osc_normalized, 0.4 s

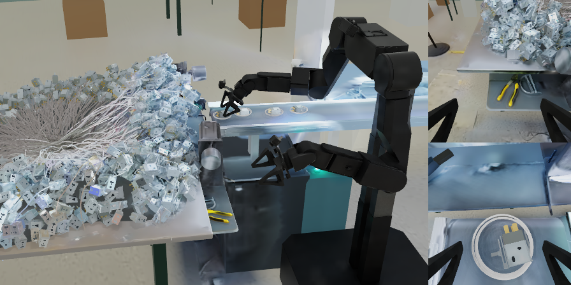R 423 -513 0, 65 -3 -76, -5 -100 0, 99. L 443 225 116, 93 -1 -38, -1 -100 2, 99. Camera 820 1654 1031, -14 -87 -48, -99 16 0

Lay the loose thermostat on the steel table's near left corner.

[-0.104, -0.015, 0.375, -0.008, -0.005, 0.002, -1.00, 0.000, 0.000, 0.000, 0.000, 0.000, 0.000, -0.98]
